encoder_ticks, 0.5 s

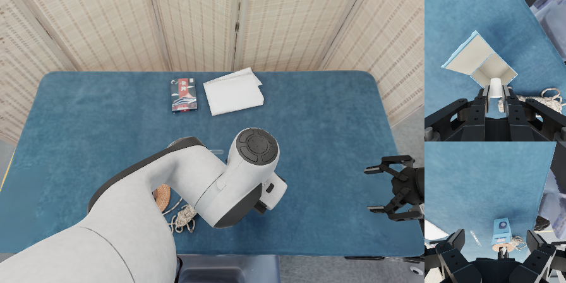R joints -16 -10 -20 -141 29 110 1, 368 -389 242, 7 57 -82, -99 11 0, 85. L joints -36 3 -5 -138 0 141 40, 370 -74 162, -1 0 -100, -81 59 0, 18. Camera 220 -9 858, 39 2 -92, 4 -100 -1
1862,1929,1819,443,2374,3302,2056,85,1640,2084,1986,480,2047,3649,2504,18

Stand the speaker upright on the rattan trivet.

1862,1929,1819,443,2374,3302,2056,85,1631,2179,1983,477,2076,3749,2457,0
